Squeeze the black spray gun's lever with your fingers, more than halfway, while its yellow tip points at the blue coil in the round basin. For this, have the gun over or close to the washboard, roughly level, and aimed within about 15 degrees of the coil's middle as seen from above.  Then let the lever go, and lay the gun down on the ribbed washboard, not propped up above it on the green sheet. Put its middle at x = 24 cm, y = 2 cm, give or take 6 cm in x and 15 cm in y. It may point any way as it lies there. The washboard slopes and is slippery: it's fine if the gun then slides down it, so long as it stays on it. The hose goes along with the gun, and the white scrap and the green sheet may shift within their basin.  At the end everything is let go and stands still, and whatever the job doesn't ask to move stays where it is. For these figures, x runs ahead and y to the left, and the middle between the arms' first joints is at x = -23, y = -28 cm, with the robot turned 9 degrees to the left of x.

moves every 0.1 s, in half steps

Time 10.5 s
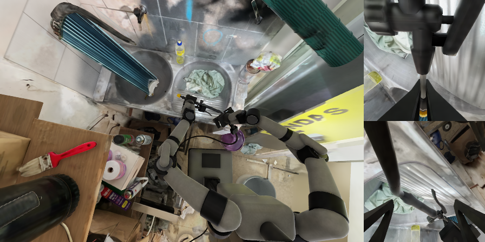C582 R544730291473593526423495437089e627660238 L499739321499585553465549421007e475650224

R442500509526450470500e412438535
R462498515525454468500e417440524
R474494516522460469500e423444516
R485490522521466470500e433452510
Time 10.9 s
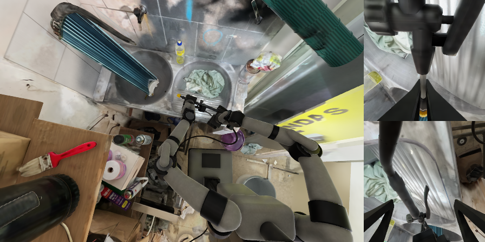C582 R538731293484593535448522418089e611649242 L499739321499585553465549421007e475650224

R490488520518472473500e446462505
R496488518512480479500e460472500
R497492510508488488500e476482499
R500496504504496495500e491492500
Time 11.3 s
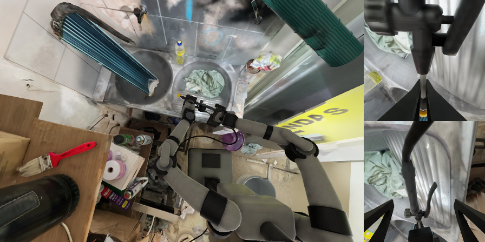C582 R537730295491591540462534414089e604644243 L499739321499585553465549421007e475650224

hold
hold
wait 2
R497514510503496499491
R496530518505494498491
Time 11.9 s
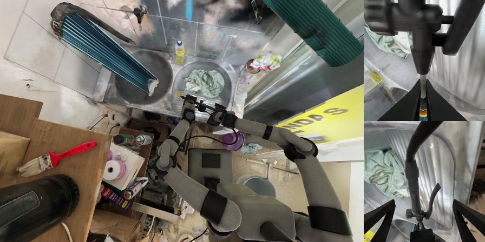C582 R537731298492590543463537415082e603644243 L499739321499585553465549421007e475650224

R493538519504494500495
R490540511502494501500
R491526505e475498497
R492520503e472492498
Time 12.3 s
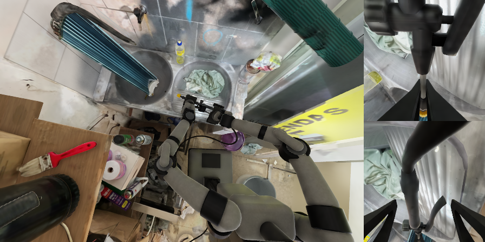C582 R537738300491589544466539414080e599647243 L499739321499585553465549421007e475650224

R490514506
R490512511
R493516505
R495514497497500501479
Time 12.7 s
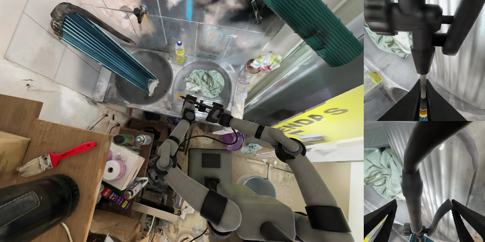C582 R536740303491589545466539415074e596647242 L499739321499585553465549421007e475650224

R496508494497498501479e489494499
R495504496499498502491e490492497
hold
hold
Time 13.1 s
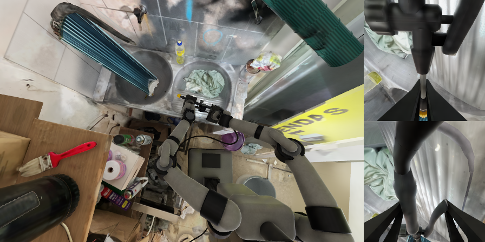C582 R536741302490589544467539414058e594647242 L500739321499585553465549421007e475650224

hold
R503498504500500500484
R503496508500500500484
R503496508500500500487
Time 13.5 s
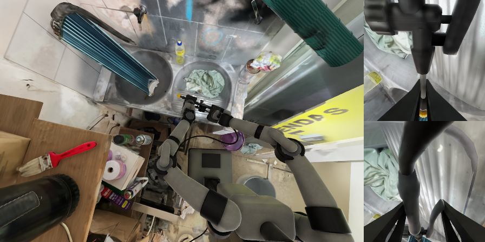C582 R536741303490589544466539414048e594646242 L500739321499585553465549421007e475650224

R501498507498500499477
R503496508500500500478e486488497
R501496507500500500485e487486496
R497498501
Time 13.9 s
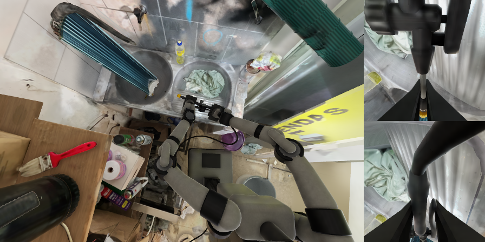C582 R537740305491589544465539415030e592645242 L499739321499585553465549421007e475650224

R495498497
R497500496
R497500496500498500506
R497500496
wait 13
